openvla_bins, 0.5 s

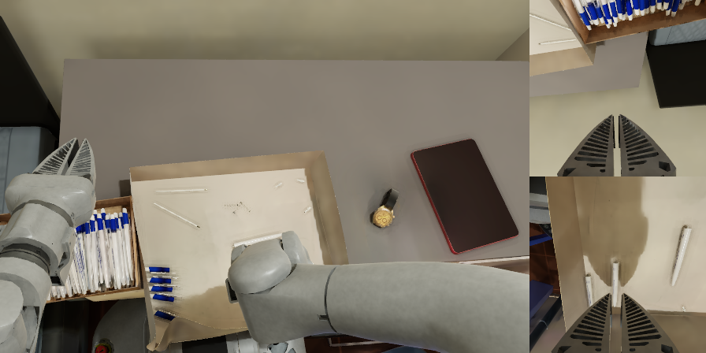R 72 204 842, 20 28 94, -23 -92 33, 16. L -289 -44 687, -9 -58 81, -99 -5 -14, 8. Camera 881, 15 -36 -92

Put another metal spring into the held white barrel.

128 129 131 130 131 131 34 128 128 128 128 128 128 15
